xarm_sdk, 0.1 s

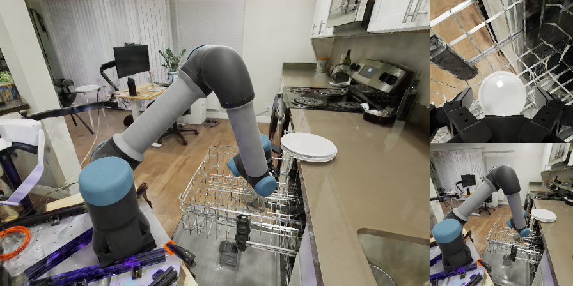R 696 64 -179, 55 25 -80, 18 -97 -18, 85. Camera -33 -489 405, 53 72 -44, 81 -59 0
arm.set_servo_cartesian([696.1, 63.7, -179.3, -167.0, -35.2, 3.0])
arm.set_gripper_position(846)

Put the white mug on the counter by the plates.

arm.set_servo_cartesian([700.3, 65.0, -182.9, -166.9, -35.2, 2.9])
arm.set_gripper_position(850)
